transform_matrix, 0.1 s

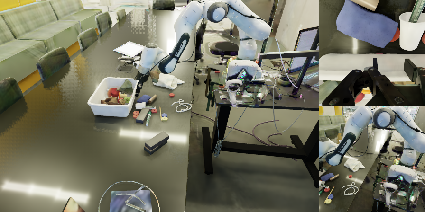R 703 271 93, 30 2 -95, -5 100 0, 50. Camera 386 1437 833, 12 -81 -58, -99 -14 0
matrix: -0.952 -0.055 0.302 0.703 -0.052 0.998 0.018 0.271 -0.303 0.001 -0.953 0.093; gripper: 0.050

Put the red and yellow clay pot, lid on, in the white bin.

matrix: -0.951 -0.053 0.305 0.708 -0.052 0.999 0.012 0.270 -0.306 -0.004 -0.952 0.091
